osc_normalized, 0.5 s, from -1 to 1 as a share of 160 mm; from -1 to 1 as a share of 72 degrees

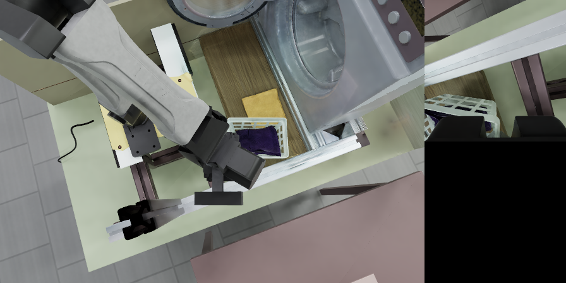R 188 -139 90, 23 -8 -97, -91 33 -24, 5. Camera 108 -246 718, 7 19 -98, 94 -34 0

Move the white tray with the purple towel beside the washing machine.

[0.037, 0.007, -0.003, 0.000, 0.000, 0.000, 1.00]
